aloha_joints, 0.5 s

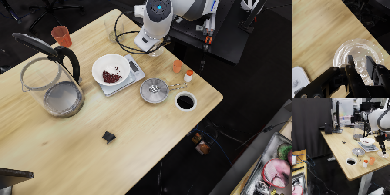R joints 9 16 -13 -147 -15 141 -23, 337 -78 64, -37 -22 -90, -52 86 0, 27. Camera 866 188 715, -39 -22 -89, -50 87 0
[0.155, 0.286, -0.231, -2.565, -0.260, 2.460, -0.394, 0.30]

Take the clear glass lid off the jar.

[0.147, 0.397, -0.209, -2.512, -0.218, 2.521, -0.384, 0.00]
